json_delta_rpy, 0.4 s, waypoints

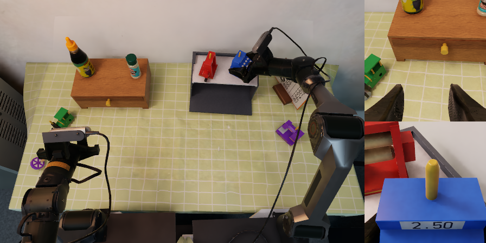R 524 -160 154, 47 72 -52, 84 -55 0, 64. L 216 317 247, 83 12 -55, 10 -99 -6, 34. Camera -13 19 861, 40 2 -91, 2 -100 -1

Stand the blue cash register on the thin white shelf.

{"right": {"position": {"x": 2.1, "y": 0.1, "z": -8.3}, "rotation": {"roll": 0.1, "pitch": 0.6, "yaw": -0.1}, "grip": 0.23}, "left": {"position": {"x": 0.2, "y": 0.1, "z": 0.0}, "grip": 0.35}}
